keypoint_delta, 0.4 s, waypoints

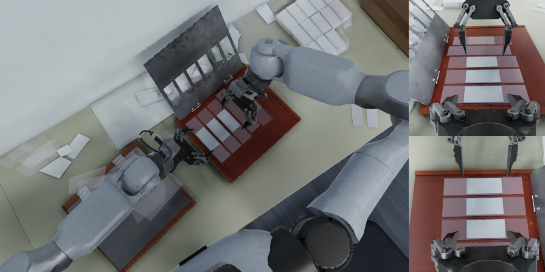R 89 1186 403, -26 94 -22, -66 -1 75, 89. L -3 1188 332, 55 67 50, 67 0 -74, 90. Camera 1222, 0 96 28, 100 0 0

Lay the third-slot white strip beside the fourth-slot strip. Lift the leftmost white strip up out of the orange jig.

R491506500505500497497500503 L504504501501501500501501500
